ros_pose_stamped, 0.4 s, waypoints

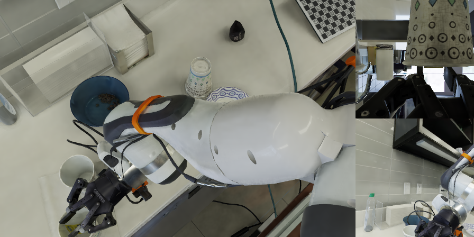R 399 357 130, -1 95 -33, -100 -1 0, 36. Camera 165 233 882, 34 -29 -89, -64 -77 0
pose: {position: {x: 0.3995, y: 0.3575, z: 0.1302}, orientation: {x: -0.578, y: 0.573, z: 0.412, w: 0.409}}
gripper: {position: 0.0356}

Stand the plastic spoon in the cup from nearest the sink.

pose: {position: {x: 0.3983, y: 0.3473, z: 0.1566}, orientation: {x: -0.582, y: 0.574, z: 0.409, w: 0.406}}
gripper: {position: 0.0422}
